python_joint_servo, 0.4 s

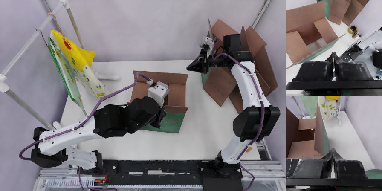R joints 1 102 105 -52 -69 -47, 401 -146 321, 21 94 -27, 98 -22 -2, 0. L joints -76 74 88 -47 -27 -29, 147 -18 352, 61 -62 -49, -61 -76 20, 0. Camera -147 24 953, 53 5 -85, 3 -100 -5
right.servo_j([0.023, 1.787, 1.831, -0.914, -1.200, -0.823])
right.gripper.move(0.000)
left.servo_j([-1.320, 1.287, 1.540, -0.821, -0.469, -0.500])
left.gripper.move(0.000)

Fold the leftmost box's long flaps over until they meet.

right.servo_j([0.157, 1.629, 1.661, -0.807, -1.105, -0.712])
left.servo_j([-1.152, 1.419, 1.489, -0.567, -0.308, -0.400])
